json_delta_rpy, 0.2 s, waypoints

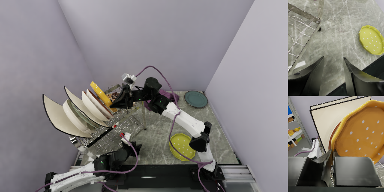R 209 228 484, -29 94 18, 94 31 -12, 6. L 146 136 144, 80 -52 -31, -42 -84 33, 44. Camera -101 72 880, 67 2 -74, 0 -100 -3

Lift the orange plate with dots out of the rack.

{"right": {"position": {"x": -13.3, "y": -17.0, "z": 56.2}, "rotation": {"roll": 7.8, "pitch": -6.5, "yaw": -1.0}, "grip": 0.00}, "left": {"position": {"x": 0.1, "y": 0.0, "z": 0.1}, "rotation": {"roll": 0.1, "pitch": 0.0, "yaw": 0.0}}}
